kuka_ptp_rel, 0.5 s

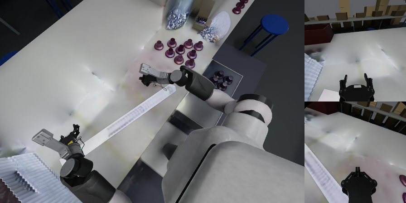R joints -14 28 5 -124 10 51 17, 454 -238 145, 79 21 -58, 36 -92 16, 0. L joints -13 21 9 -104 -29 58 11, 570 234 156, 81 -8 -59, -12 -99 -4, 70. Camera 195 7 805, 17 -24 -96, -81 -58 0

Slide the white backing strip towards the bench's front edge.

R: PTP_REL {A1 -7.53, A2 15.11, A3 2.14, A4 4.76, A5 -2.36, A6 -16.88, A7 11.52}
